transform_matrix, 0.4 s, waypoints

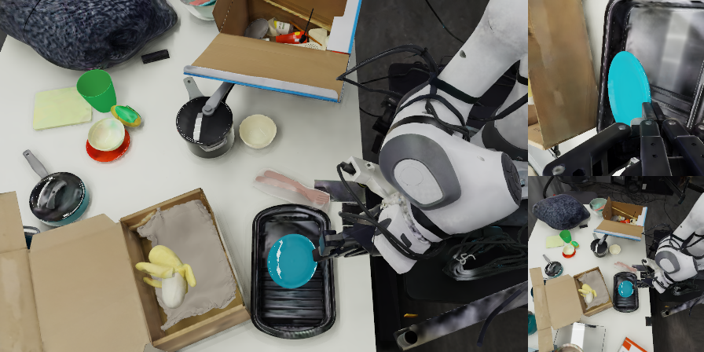R 377 256 86, 63 8 -77, -76 -16 -63, 3. Camera 438 498 854, 6 -46 -89, -100 -7 -3
matrix: 0.175 -0.755 0.631 0.377 -0.984 -0.163 0.077 0.256 0.045 -0.635 -0.772 0.086; gripper: 0.003

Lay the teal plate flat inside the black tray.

matrix: 0.247 -0.753 0.610 0.382 -0.969 -0.197 0.148 0.285 0.009 -0.627 -0.779 0.077; gripper: 0.000
